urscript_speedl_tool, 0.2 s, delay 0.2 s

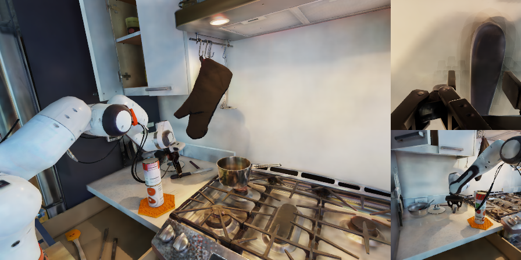R -139 541 1055, 19 98 5, -32 2 95, 53. Camera 563, -2 25 97, 100 8 0

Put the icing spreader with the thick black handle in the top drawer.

speedl(in_tool([-0.001, 0.002, 0.003, 0.02, -0.01, 0.00]), a=5)
rq_move(254)
